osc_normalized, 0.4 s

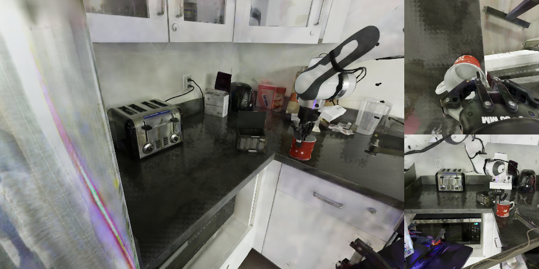R 592 -312 77, -1 0 -100, -27 96 0, 23. Camera 82 364 478, 82 -35 -45, -39 -92 1

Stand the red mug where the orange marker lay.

[0.002, -0.003, 0.016, 0.002, -0.003, -0.004, 0.99]
